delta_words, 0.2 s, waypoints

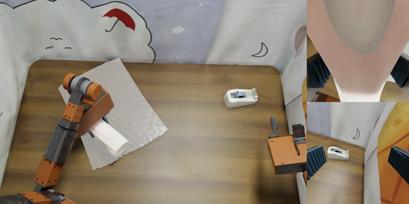R 396 820 311, 5 38 92, 96 -28 7, 88. L -192 994 350, 9 99 -9, 70 0 72, 61. Camera 1055, 0 91 41, 100 0 0

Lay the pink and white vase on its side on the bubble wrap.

R tipaway 0 L down 2 near 1 tipaway 0 close 41
